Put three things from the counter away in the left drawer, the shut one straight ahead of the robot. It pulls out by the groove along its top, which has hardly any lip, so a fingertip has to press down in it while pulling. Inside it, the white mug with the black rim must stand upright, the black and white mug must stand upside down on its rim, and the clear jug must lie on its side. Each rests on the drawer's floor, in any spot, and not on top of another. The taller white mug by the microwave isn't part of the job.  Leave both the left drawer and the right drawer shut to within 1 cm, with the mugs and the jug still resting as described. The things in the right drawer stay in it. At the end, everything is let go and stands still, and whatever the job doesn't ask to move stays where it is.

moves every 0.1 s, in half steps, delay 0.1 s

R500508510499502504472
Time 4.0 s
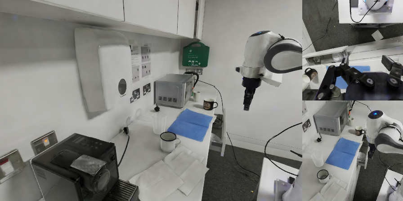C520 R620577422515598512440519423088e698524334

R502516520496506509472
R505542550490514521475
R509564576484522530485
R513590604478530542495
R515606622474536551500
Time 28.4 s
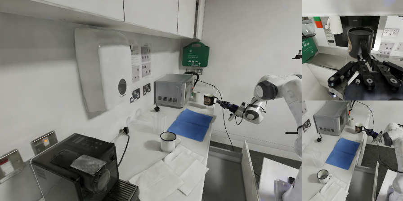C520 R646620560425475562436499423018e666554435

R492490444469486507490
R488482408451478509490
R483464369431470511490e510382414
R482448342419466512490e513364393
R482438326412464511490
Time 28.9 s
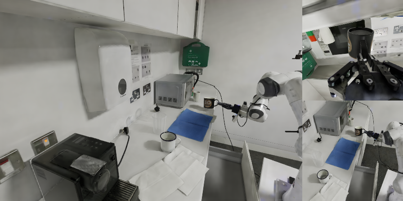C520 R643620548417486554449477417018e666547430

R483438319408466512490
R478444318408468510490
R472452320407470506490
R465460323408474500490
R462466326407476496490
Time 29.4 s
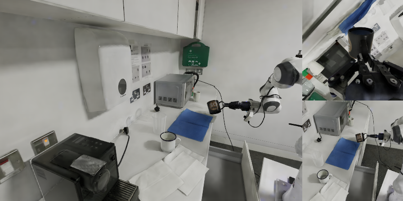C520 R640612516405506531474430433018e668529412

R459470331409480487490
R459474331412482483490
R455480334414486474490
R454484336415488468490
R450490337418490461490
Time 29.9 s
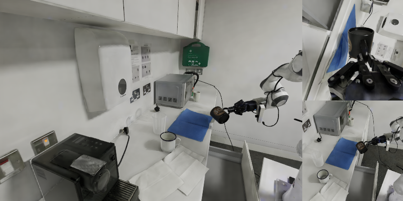C520 R633610484403526503474406478018e670518393

R446494340420490454490
R442500341424492445490
R439506344427492438490
R437512346428492434490
R438514348430490432490
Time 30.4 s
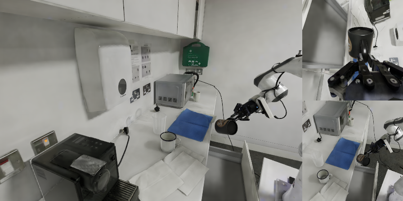C520 R623612453416547472447418522018e671513374

R441518351432490431490
R441520351432490431490
R446526356434490435490
R450532366437490438490
R458550386445490447490
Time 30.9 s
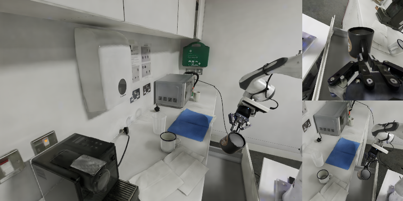C520 R611616423443556440418463543018e669512367

R462566404451492454490
R470592429462494465490
R476610448469496472490
R479634472482498482490
R479650486490502490490
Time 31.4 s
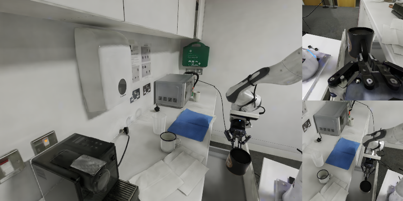C520 R606631405461550422410496543018e661514377

R478656495495502497490
R479658498
R482646500
R480632504
R480610511
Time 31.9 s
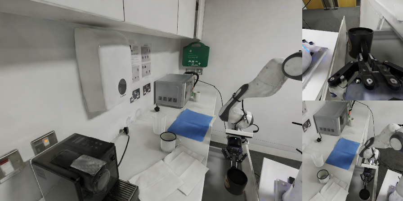C520 R605658401463548421410502543018e650521397

R479594515
R479576515
R479562515
R480548513
R482536512
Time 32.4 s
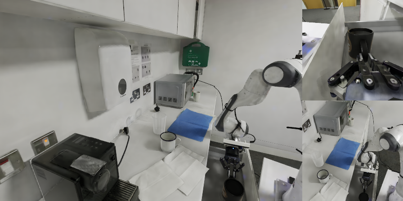C520 R605673402463547420410503543018e643530409

R485532514
R487530517505500503490
R490534519505500503490
R490540521505502503490
R492544520505502503490
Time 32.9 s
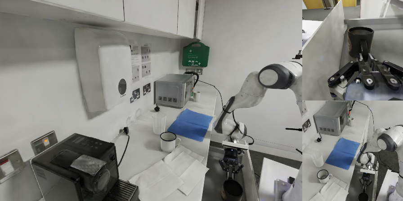C520 R604676402463547420410502543018e641534412

R495546522507502503490
R497548523507502503490
R499550525507502503490
R499548525507502503490
R499548525509502502490
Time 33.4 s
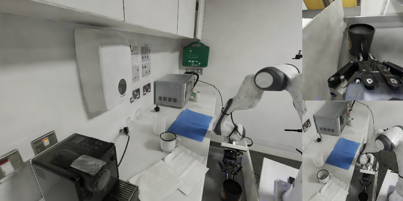C520 R604680403463546419410502543018e640537416

R497542523509502502490
R497534521508502500490
R494530520508502500490
R494526518508502500490
R494526518508502500490
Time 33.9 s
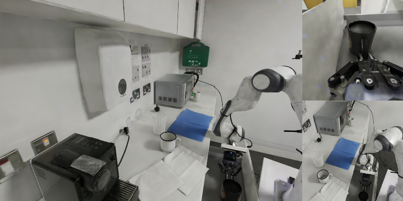C520 R605682404463546419409502542018e639539418

R494526518508502500490
R494526518508502500490
R495524515506502501490
R495524515506502501490
R495524515506502501490
R495524515506502499527
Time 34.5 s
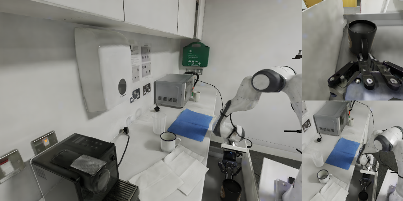C520 R605682404463546419409501542018e639539418

R495524515506502499527
R495524515506502499527
R495512505502502502518
R496504499500500502509
R497496495
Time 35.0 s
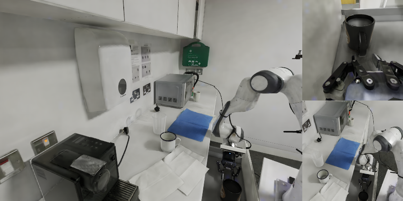C520 R605686407462549421410501544045e638541419

R497492497
R500492498
R502492500
R502492500
R502494500
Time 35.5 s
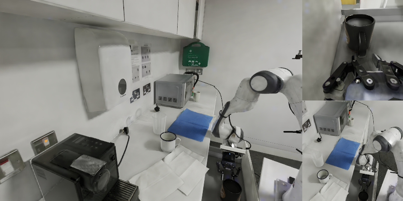C520 R604686406462548421410501543045e638541419

R502494498
R502484500
R502476502
R506450507
R510426508
R514390509
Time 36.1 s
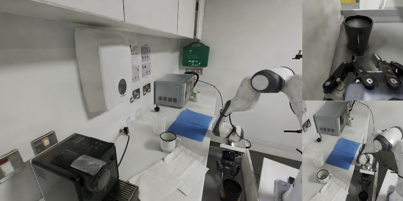C520 R603684408461549422410499543045e640539417

R521364510
R520336508497500495500
R519318504498500492500
R508318498503496493500
R495324495509492494500
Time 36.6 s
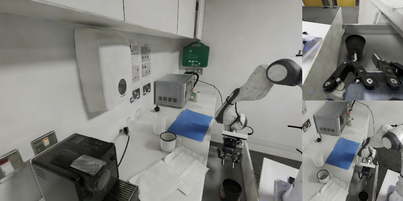C520 R604660412461548421410497543045e647526404

R466348493520482496500
R441370491528472496500
R403402489540458495500
R373424489551450497500
R350444498559444497500
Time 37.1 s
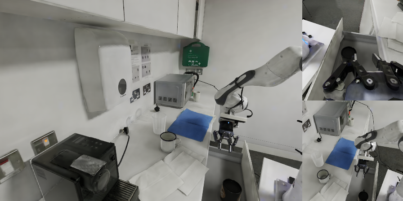C520 R593635413470560426405487529045e655516384

R338456507564440500500
R336460516564440500500
R333462525562442503500
R331464531560444503500
R326468536556446502500
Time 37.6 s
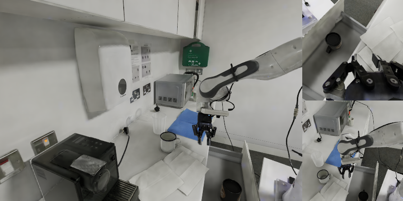C520 R564625412491586449403480484045e650515376

R321472542554448502500
R317476544551448501500
R324480547547452500500
R330482546543456501500
R353488541535464500500
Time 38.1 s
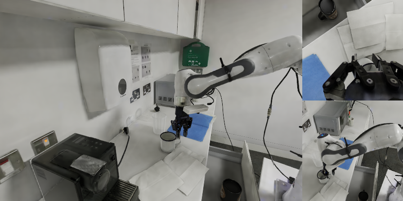C520 R535616418499598482417489445045e640518379

R373494536531472499500
R404500529522480499500
R427506522516486497500
R454510516509494496500
R472512512505498495500
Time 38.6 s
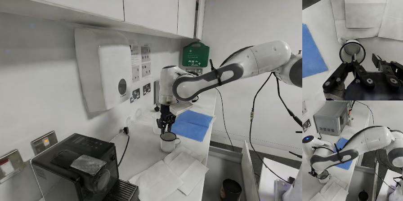C520 R517612422498600498428497431045e629524382

R483514508503500495500
R489514506503500493500
R493514504503500493500
R493514504503500493500
R494512501
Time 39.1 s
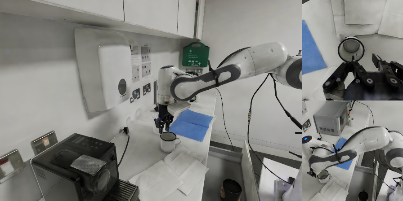C520 R514612423498600499429498430045e627525383

R496510501
R498504502
hold
R502496502
R504496499
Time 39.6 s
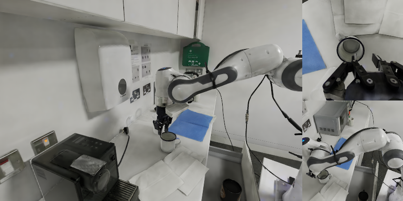C520 R513614423501600500428500430045e625527384

R504498499
R503498497
R503500497
R503500497
R504500499
R504500499
R504500499
R504500499
R504500499
R504500499
R504500499
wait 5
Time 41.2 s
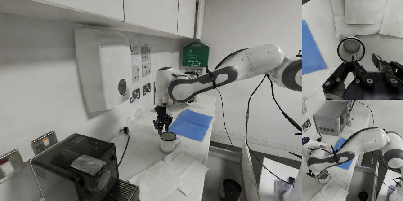C520 R514614423501600500428501430045e625527384

hold
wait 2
R497520497
R496540493
R496562491
R494578493
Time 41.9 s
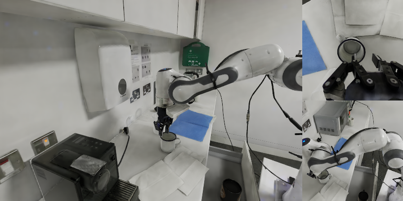C520 R515616423501600500428501430045e625527384

R491576496
R489568498
R488552501
R486538503
R486522503500500502460
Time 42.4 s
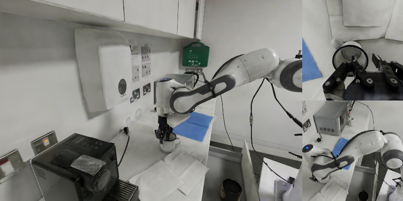C520 R516628422501600499428500430045e624528384

R484514503500500502460
R484510503502500502460
R484508503500500502468
R486508503500500502478
R486508503500500502488
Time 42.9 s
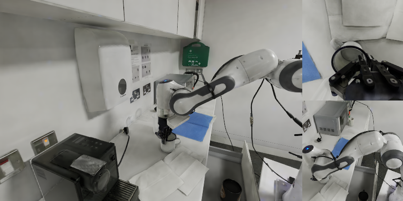C520 R515629422501600499428500430008e623528385

R488510501
R488508503
R488508503
R490508502
R490508502
R490508502
R492508502
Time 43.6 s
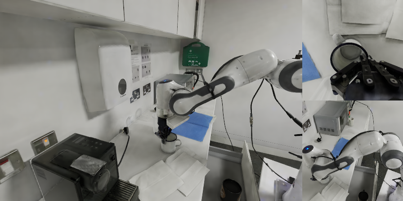C520 R515629422500600500428500430005e623528385

R494498501
R494488501
R494462501
R494436501
R498428500
R504428499
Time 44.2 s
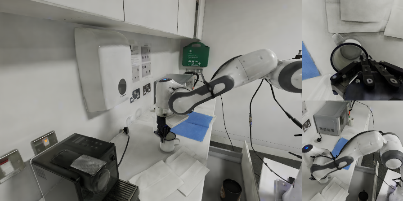C520 R513626422499600500429499430005e623528385

R512442497
R515458495
R517468494
R519474492
R519474492
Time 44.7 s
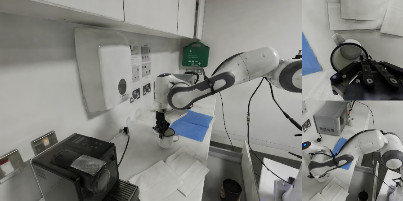C520 R512621423498600501428499430005e623528384

R517474492
R515476493
R509482494
R505490497
hold
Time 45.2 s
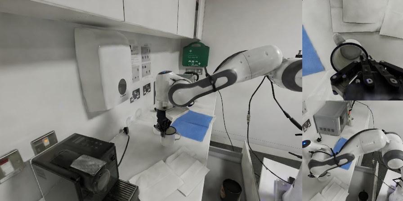C520 R514618422500600500428500430005e624527383

R500504500
R500506500
R500506500
R500506500
R500506500
R498506500
R498504500
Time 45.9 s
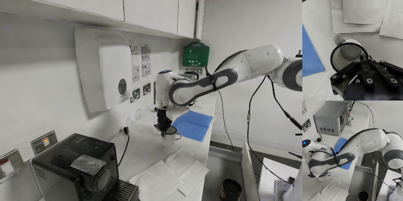C520 R514618422500600500428500431005e625527383

R496502501
R496502501
R497502503
R497502503
R497502503
R496500501
R496500501
R496498501
R504500491502502502496
R512500479
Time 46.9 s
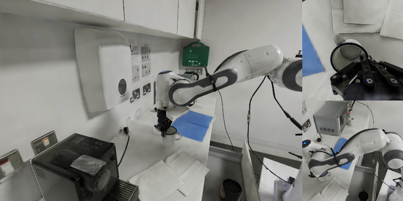C520 R514618422500600499428500430005e625526383

R540500448508506498496
R564498420512510497496
R596494389516514497496
R621488369520516496496
R642486362521516495496
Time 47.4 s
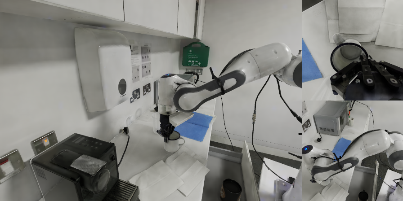C520 R519620410502600501427502431005e630523378

R652488362520514498496
R657490369516512500496
R662494378513508501496
R665496384505504503496
R665496386499500506496
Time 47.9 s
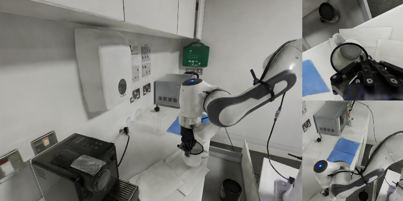C520 R540619383505600506425508434005e650514364

R657506396497498507496
R651514405496496509496
R631538426496494509496
R612558442497494507496
R584588465499494506496
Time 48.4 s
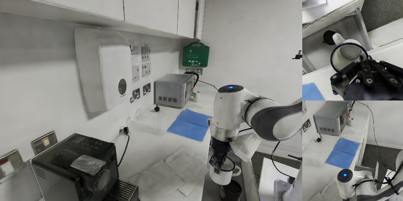C520 R564623362503600500427502432005e672513354

R561610478501496504496
R539632491
R522646499
R512652499
R504654501
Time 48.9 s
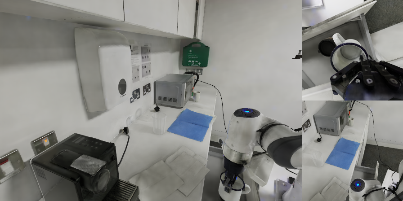C520 R573643358499600500429499430005e672513354

R500642502
R498630502
R498610498
R497596495
R496576493
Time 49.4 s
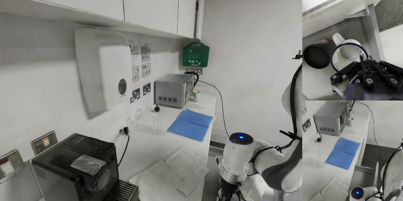C520 R574667359500600500429500429005e649515360

R494560491
R493542495
R491530498
R493522497
R495518495
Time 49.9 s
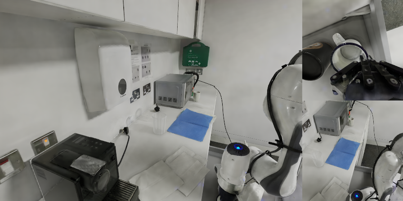C520 R574677359501600500429500429005e636518367

R496512493
R500512492
R500512492
R500512492
R500512492
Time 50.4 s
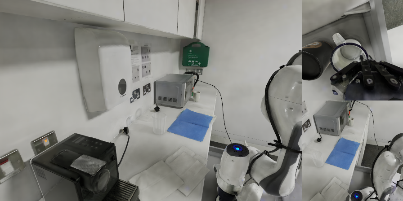C520 R574677359500600500429500430005e635519367

R500512492
R500512492
R502512491
R502512491500502500530
R502512491500502500530
R502510491500502500527
R501508494500502500518
R499502496500502500509
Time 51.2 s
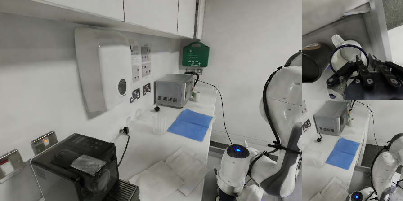C520 R574679359500600500429500430030e634519368

R498496498
R498494500
R500494500
R502496500
R502496500
